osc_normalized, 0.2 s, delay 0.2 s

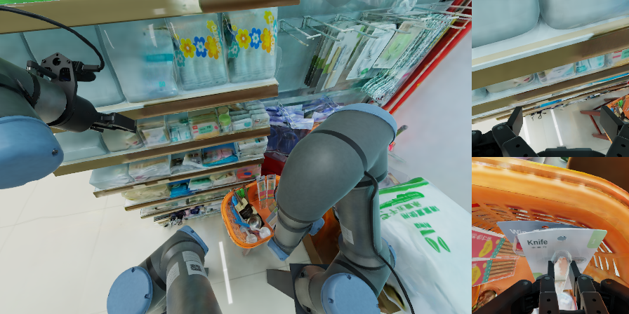R 331 -252 706, 12 -25 -96, -80 -59 6, 19. L 380 347 1271, 48 0 -88, -1 -100 -1, 88. Camera 70 7 1602, 56 2 -83, 3 -100 -1

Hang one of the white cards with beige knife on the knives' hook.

[0.026, 0.009, 0.025, 0.003, -0.012, 0.026, 1.00, 0.000, 0.000, 0.000, 0.000, 0.000, 0.000, -1.00]
